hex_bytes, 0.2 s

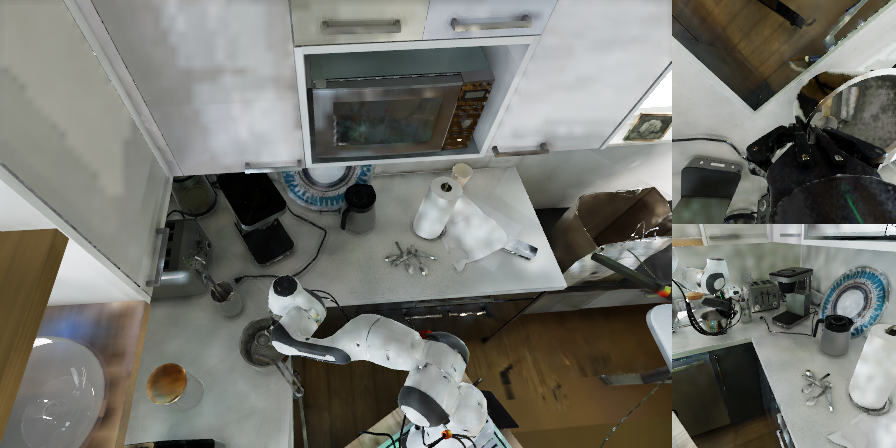R -198 1327 412, -16 99 -3, -56 -12 -82, 9. Camera 1439, 0 85 53, 100 0 0

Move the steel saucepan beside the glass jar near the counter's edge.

7BC9388308058007E1FFE
